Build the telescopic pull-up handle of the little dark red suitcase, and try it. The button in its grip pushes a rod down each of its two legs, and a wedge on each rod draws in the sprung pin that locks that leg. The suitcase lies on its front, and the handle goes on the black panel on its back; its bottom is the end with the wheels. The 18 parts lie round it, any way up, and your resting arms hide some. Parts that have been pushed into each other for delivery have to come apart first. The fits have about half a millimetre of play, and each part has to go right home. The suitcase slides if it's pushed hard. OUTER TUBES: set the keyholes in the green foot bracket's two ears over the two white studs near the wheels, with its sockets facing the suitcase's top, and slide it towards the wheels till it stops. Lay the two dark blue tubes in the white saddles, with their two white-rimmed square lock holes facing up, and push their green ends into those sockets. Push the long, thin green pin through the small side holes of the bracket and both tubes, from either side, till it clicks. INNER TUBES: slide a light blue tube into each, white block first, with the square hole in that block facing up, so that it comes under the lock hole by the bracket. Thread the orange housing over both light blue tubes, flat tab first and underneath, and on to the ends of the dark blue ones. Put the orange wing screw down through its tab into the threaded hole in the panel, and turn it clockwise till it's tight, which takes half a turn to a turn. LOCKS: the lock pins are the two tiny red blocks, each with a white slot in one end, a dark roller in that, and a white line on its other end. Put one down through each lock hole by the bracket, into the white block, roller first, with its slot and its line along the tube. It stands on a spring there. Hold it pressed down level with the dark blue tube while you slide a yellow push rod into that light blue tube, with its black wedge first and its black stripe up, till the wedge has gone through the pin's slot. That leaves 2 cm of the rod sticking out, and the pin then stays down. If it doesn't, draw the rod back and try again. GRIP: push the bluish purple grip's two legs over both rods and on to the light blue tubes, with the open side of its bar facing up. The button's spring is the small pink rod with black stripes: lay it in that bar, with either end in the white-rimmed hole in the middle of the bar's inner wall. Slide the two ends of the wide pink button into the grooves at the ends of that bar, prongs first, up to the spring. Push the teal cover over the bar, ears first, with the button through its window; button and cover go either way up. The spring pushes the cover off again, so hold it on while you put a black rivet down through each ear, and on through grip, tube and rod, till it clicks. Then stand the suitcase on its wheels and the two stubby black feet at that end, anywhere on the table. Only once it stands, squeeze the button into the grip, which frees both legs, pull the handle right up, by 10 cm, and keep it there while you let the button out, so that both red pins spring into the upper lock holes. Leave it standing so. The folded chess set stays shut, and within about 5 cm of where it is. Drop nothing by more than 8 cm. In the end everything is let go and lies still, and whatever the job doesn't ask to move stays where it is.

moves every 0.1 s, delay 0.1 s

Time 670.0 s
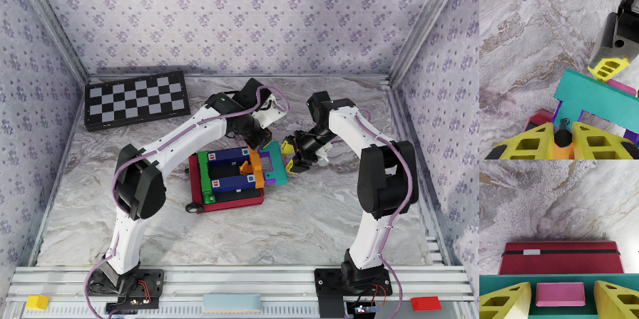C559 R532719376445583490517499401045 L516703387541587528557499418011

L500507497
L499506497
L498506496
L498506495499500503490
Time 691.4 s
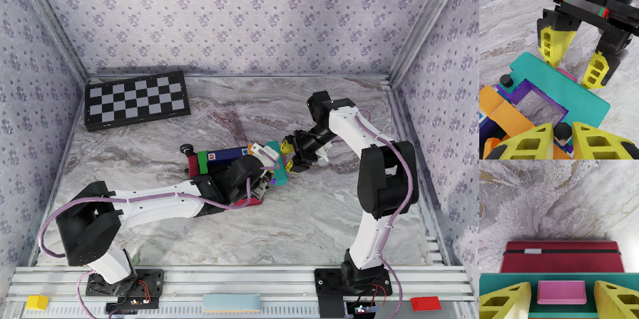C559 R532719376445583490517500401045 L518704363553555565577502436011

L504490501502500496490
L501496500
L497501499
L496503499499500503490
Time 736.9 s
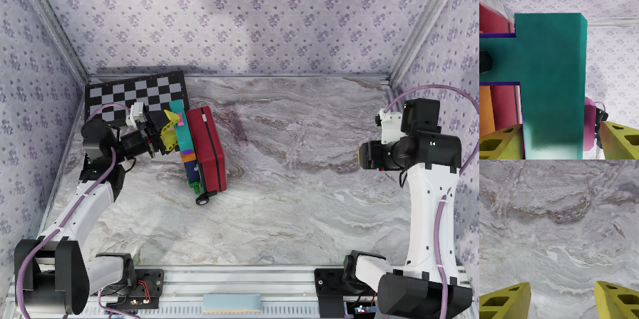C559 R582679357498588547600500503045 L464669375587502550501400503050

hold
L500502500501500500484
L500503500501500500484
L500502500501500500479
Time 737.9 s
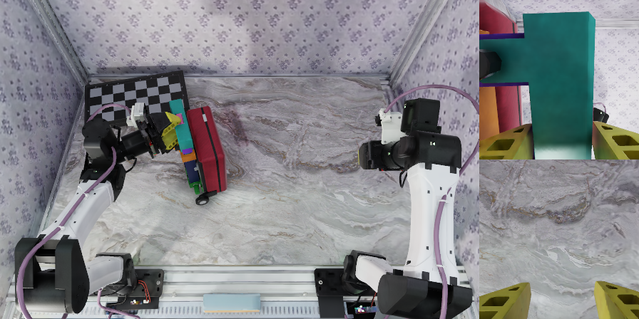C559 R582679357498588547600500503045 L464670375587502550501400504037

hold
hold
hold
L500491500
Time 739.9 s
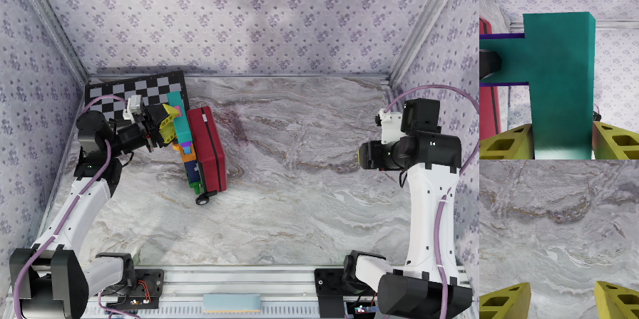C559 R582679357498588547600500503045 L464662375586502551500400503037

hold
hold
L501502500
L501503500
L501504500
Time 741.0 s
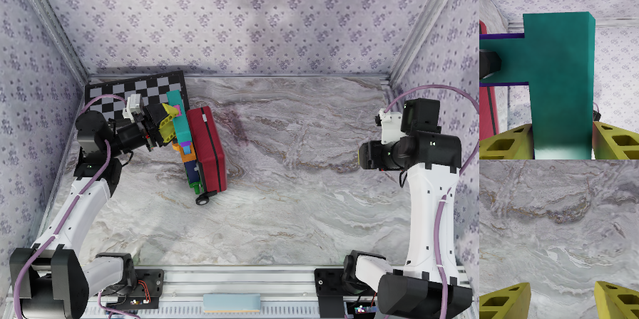C559 R582679357498588547600500503045 L464662375586501550500400502037

L500466500
L500463499
L500464499
L499471498
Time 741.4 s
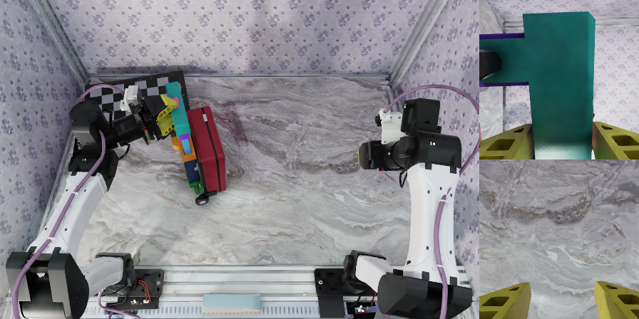C559 R582679357498588547600500503045 L464652375587501549500400501037

L499478498
L499482499
L499483499
L499487499
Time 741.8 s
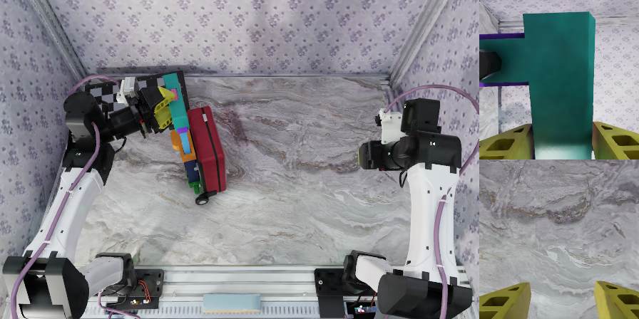C559 R582679357498588547600500503045 L464647375587501549500400501037

L499490499
L499493499
L499494499
L499494499
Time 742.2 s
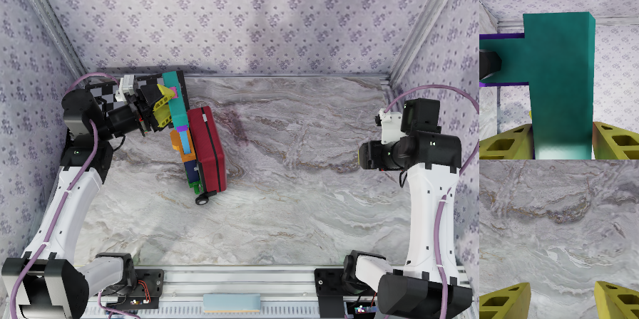C559 R582679357498588547600500503045 L464646375587501549500400501037

L499494499
L499494499
L500495499
L500496499
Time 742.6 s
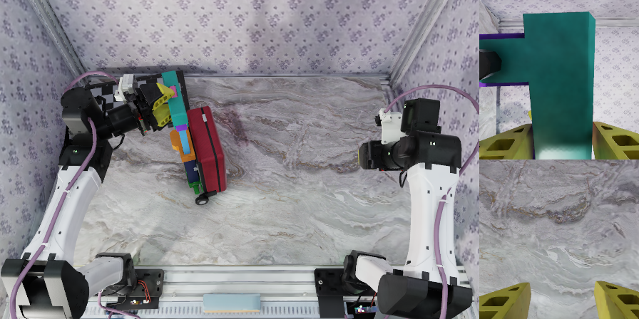C559 R582679357498588547600500503045 L464646375587502550500400503037

L500497499
L500497499
L500498500
L500497499
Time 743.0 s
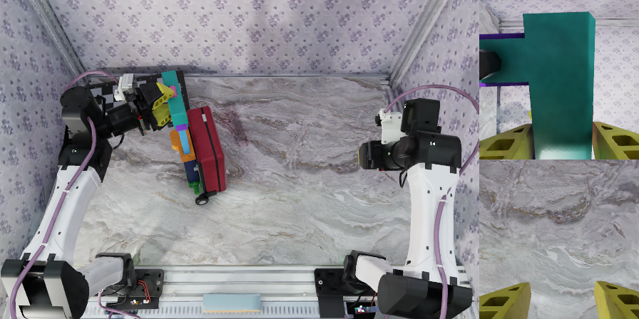C559 R582679357498588547600500503045 L464645375587502550501400503037

L500498500
L500498500
L500498500
L500498500
L500498500
L499498500
L499496500501499500514
L500494500501499500512
L500493499500500500509
L500497500
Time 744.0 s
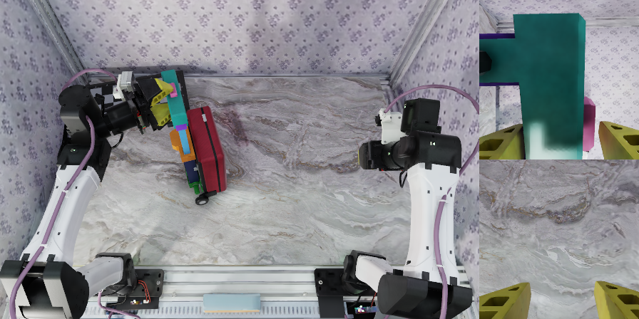C559 R582679357498588547600500503045 L464644375587501550501400502049

L500497500
L500497500
L500499500501500500513
L500501500501500500513
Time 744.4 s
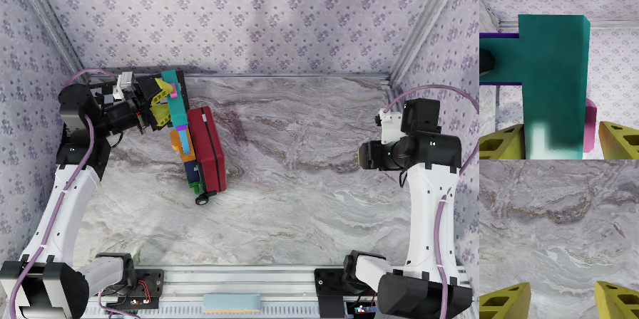C559 R582679357498588547600500503045 L464643375587502550501400504052

L500505500501500500515
L500511501500500500508
L500512501
L500513501
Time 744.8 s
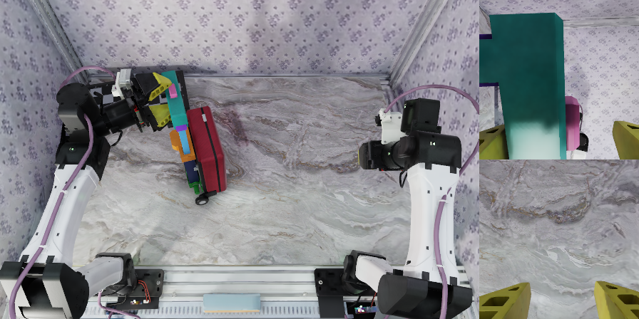C559 R582679357498588547600500503045 L464642375587501550500400500069

L500514501
L500514501
L500514501
L500514501
L500514500497500500500
L500513501496500500500
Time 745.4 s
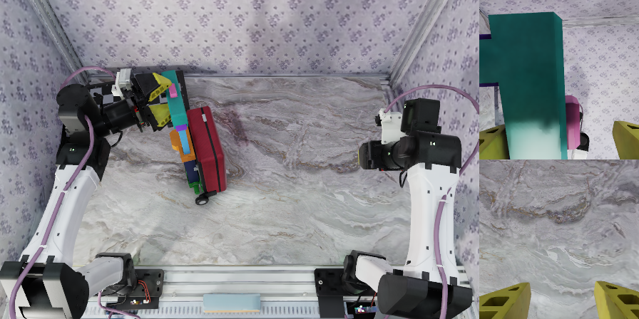C559 R582679357498588547600500503045 L464642375587500550500400499069

L500512501495500500500
L500511502495500500500
L500510502495500500500
L500510502495500500500
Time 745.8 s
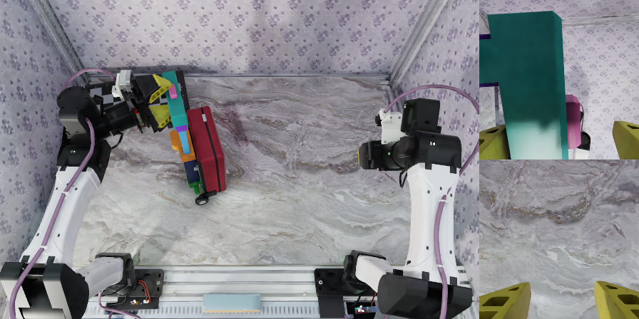C559 R582679357498588547600500503045 L464642374587499550500400497069

L500510502495500500500
L500509502495500500500
L500507501495500500500
L500506501496500500500
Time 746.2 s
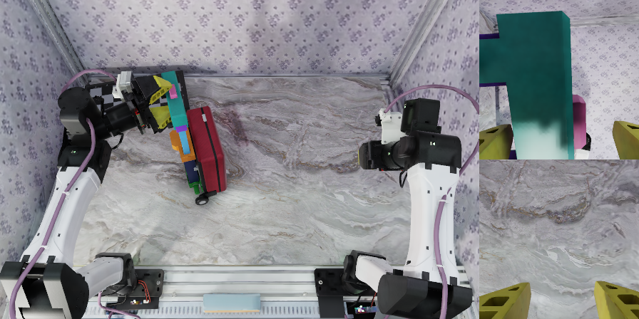C559 R582679357498588547600500503045 L464643374587500550500400499069

L500505501496500500500
L500504501
L500503501
hold
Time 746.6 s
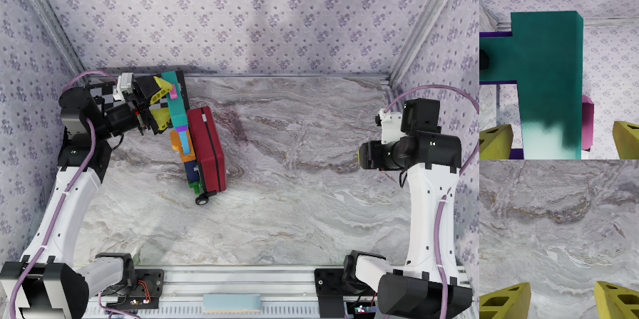C559 R582679357498588547600500503045 L464644374587501550501400502069

hold
hold
hold
L491500496
L481499492
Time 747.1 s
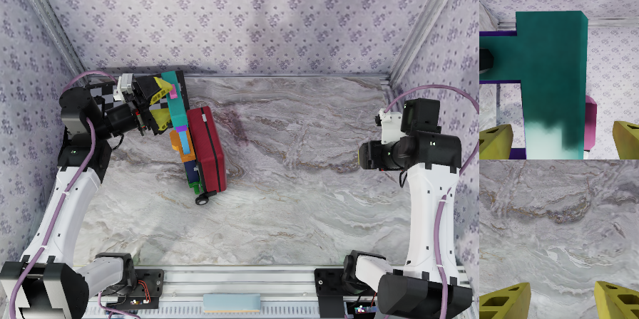C559 R582679357498588547600500503045 L464645375586502550500400502069

L475500487
L476499480
L483502476501502503500
L488506476500502505500
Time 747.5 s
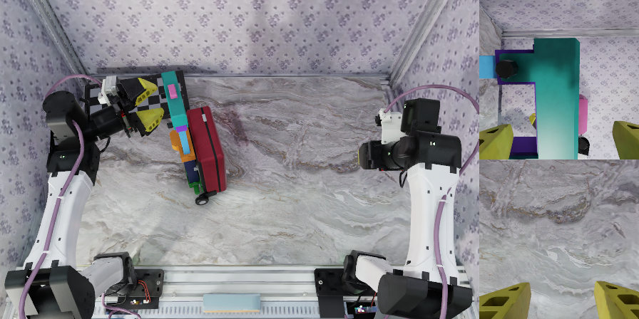C559 R582679357498588547600500503045 L455645374584502555500400503069

L493514477499499508500
L495520480499496510500
L495527479499492514500
L492532480499488517500
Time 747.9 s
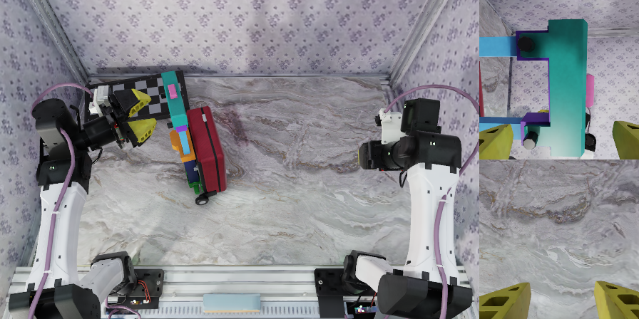C559 R582679357498588547600500503045 L452647367582507557506400504069

L489539481498485519500
L488543482496483521500
L489540486496485518500
L490533489497488516500
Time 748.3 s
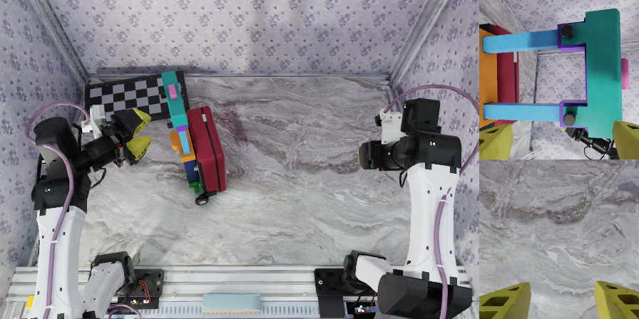C559 R582679357498588547600500503045 L449656361570521568522403508069

L492522495498492511500
L495513499499496507500
L498507500500499504500
L500504500501500503500
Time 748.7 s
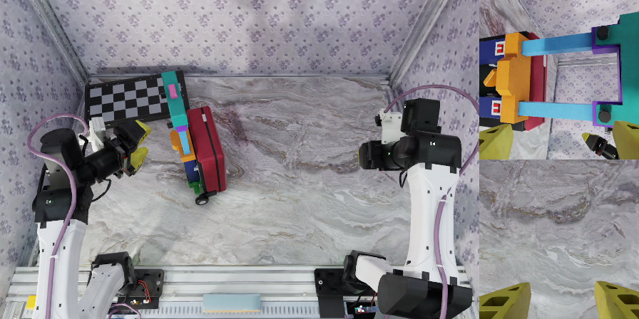C559 R582679357498588547600500503045 L447662359561530573530406514069

L501502499502501503500
L501502499502501502500
hold
hold
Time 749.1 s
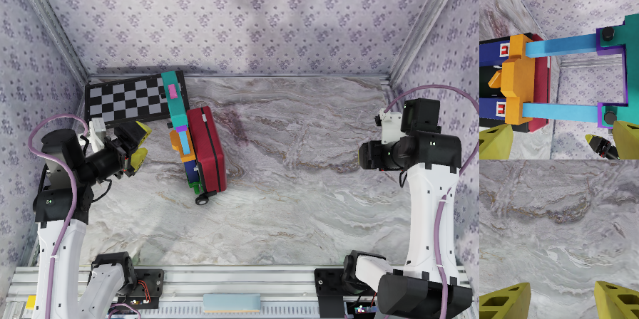C559 R582679357498588547600500503045 L447663359561531573531406514069

L501497499
L501497499
L501498500
hold
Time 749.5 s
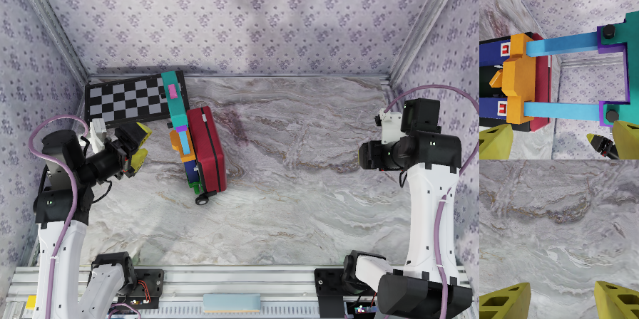C559 R582679357498588547600500503045 L447663359561531573532406513069

hold
hold
hold
hold
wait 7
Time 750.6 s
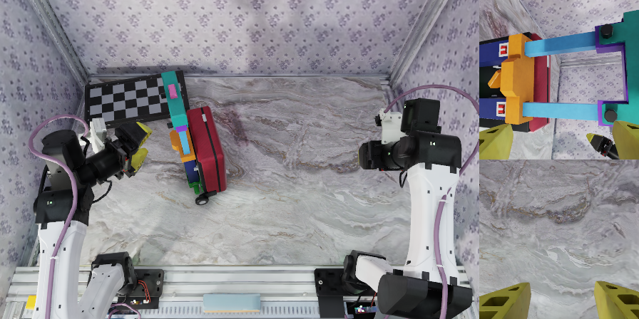C559 R582679357498588547600500503045 L447663359561530573532406512069

hold
hold
hold
hold
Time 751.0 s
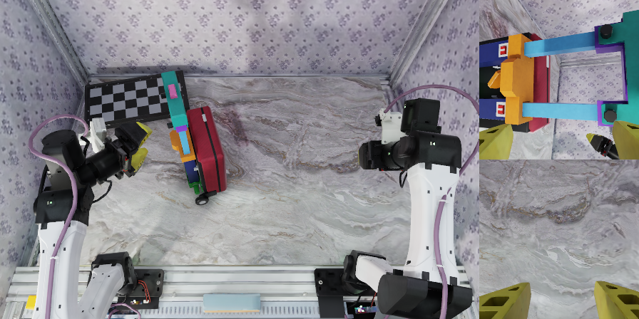C559 R582679357498588547600500503045 L447663359561530573532406512069

done
